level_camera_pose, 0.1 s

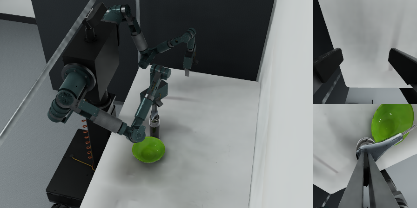R -10 1568 1528, 0 100 0, -74 0 -68, 0. L 198 1651 1950, -1 100 1, -25 0 -97, 80. Camera 1785, 0 71 71, 100 0 0
R497892632500600500426500432000 L549913737499600501475500403080

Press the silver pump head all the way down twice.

R497893632500600500426500433000 L549913738
